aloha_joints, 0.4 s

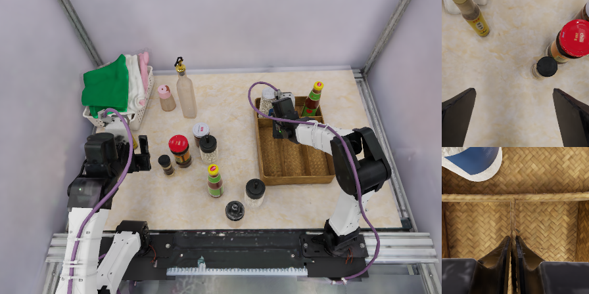R joints 23 103 62 -8 16 16, 414 -173 41, 66 -2 -75, 0 -100 2, 5. L joints -3 38 53 -50 -2 -1, 217 305 230, 82 1 -58, 0 -100 -1, 88. Camera -175 13 952, 50 4 -87, 1 -100 -4
[-0.051, 0.663, 0.928, -0.865, -0.040, -0.022, 1.00, 0.402, 1.805, 1.076, -0.141, 0.284, 0.278, 0.06]

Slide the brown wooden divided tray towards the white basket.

[-0.051, 0.663, 0.928, -0.865, -0.040, -0.022, 1.00, 0.602, 1.999, 1.322, -0.211, 0.420, 0.421, 0.01]
